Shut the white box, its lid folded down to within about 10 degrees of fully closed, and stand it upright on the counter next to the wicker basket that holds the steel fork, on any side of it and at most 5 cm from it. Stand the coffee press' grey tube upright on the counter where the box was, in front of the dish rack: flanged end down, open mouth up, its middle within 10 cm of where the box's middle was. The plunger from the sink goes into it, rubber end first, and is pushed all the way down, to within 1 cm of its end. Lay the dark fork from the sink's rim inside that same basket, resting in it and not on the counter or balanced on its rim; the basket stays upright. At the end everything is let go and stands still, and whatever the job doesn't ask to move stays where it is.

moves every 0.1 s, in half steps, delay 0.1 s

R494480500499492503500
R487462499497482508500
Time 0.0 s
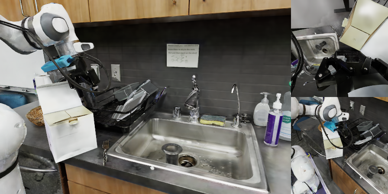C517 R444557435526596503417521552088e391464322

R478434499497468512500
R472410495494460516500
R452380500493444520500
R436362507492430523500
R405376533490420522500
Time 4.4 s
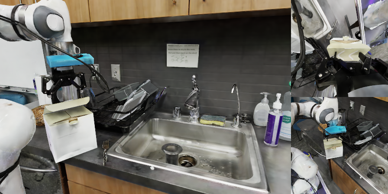C517 R427561418498600499420498441088e401469305

R523560473
R520548481
R518532486
R516520487
R515512489
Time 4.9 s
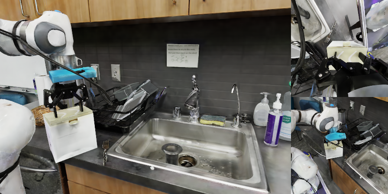C517 R428568416498600500420499441088e400469304

R516508491
R516506491
R516506491
R512506493
R508504492
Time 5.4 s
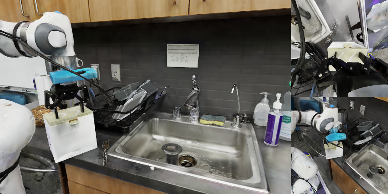C517 R430569415500600500420500440088e400470303

R502504495
R500504496
R499504498
R499504498
R499504498
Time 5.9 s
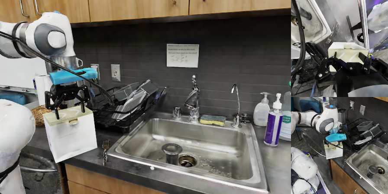C517 R430569415500600501420501440088e400471301

R499504498
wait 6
R505478491
R512452482
R530452459504502516500
R549452440512504529500
R558498432524506553500
R556546427533508569500
R530604448539510577500
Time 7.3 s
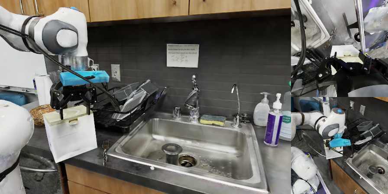C517 R440569404480598506419487443088e402473298

R505638476542514580500
R484636520537514567500
R478628542526512552500
R478596561511506530500
R479572569501502513500
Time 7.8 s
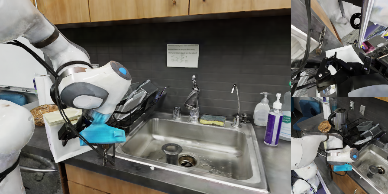C517 R434593403442575532425466444088e416469304

R484544570497496499500
R490522569500492494500
R487506577505486491500
R483496588509480490500
R468494600512472488500
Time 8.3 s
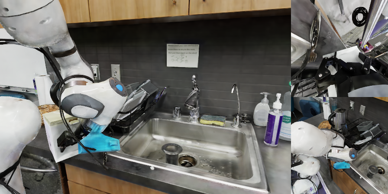C517 R428601412442577527428467440088e429464322

R455494610512466488500e516482615
R443496613514466487500e505482620
R436498611515468485500
R429500606516482487500
R421498601517494489500
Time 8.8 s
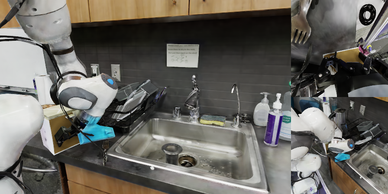C517 R417602426443579523437476426088e432462337

R412494596516510491500
R405492594516522491500
R402488593515528494500
R400488592516532496500
R415484586512526497500e427492570
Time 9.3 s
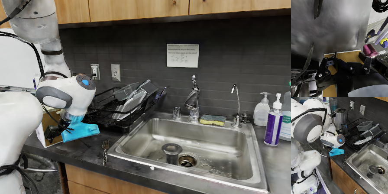C517 R402604438451580536426485434088e428461348

R430482586512522497500e418492563
R454480576510514498500
R469480565510506498500
R478476555509502501500
R480474550510500502500
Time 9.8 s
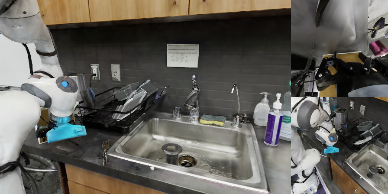C517 R396605443457580541420488441088e420460356

R478472546508500503500
R477472544509500505500
R478474540508500503500
R480480530506500504500
R487490514
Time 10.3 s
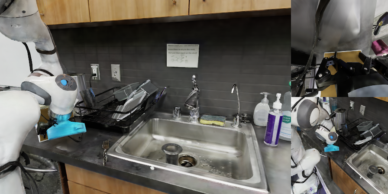C517 R394602448457578544420489441088e419460357

R493498503
R498502496
R500504494
R500504494
R500504494
R501502493
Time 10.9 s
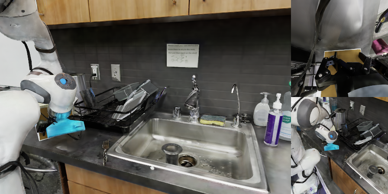C517 R393602450456578545420489441088e419460357

R502502495
R502502495
R502502495
R502502495
R512482482
R524462470
R550422468490498508500
R569386473482500519500
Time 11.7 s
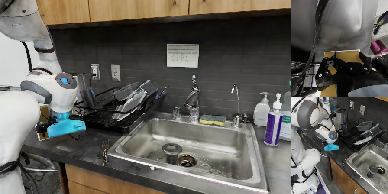C517 R395601447455579541422488438088e422460352

R589350491473500529500e553512322
R607326503464500533500e520508351
R619318524458506513500e485502391
R627320549453512492500e462496445
R604340587459522454500
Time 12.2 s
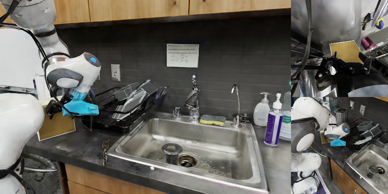C517 R410576449444578528427469439088e427461336

R567368619467528427500
R531400645473528409500
R514420663477528403500
R511448667481526413500
R512468668483524423500
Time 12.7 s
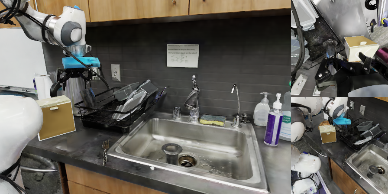C517 R417553469492598519413502451088e418460341

R516486645487520443500
R515492624490518456500
R512494586495514474500
R511490556499512483500
R506486534502508490500
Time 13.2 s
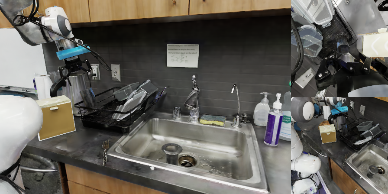C517 R419554487518598511413521455088e411461362

R502484521504508494500
R498484516505508496500
R497486514505506496500
R497490512503506497500
R495494509
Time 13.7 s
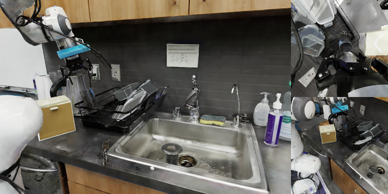C517 R419552489521597512413524458088e410461364

R498500505
R500502504
R503502501
R503502501
hold
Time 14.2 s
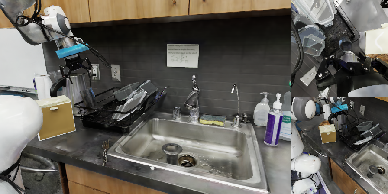C517 R419552490521597512412524459088e410461365

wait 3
R508524492502498499500
R516550487
R525576483
R532596482
R531590485
R525574487
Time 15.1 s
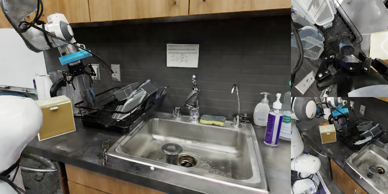C517 R423562488522597510412524459088e410462366

R516546491506498500500
R507522495506498500500
R503508497507498501500
R501504497507498501500
R501504497505498502500
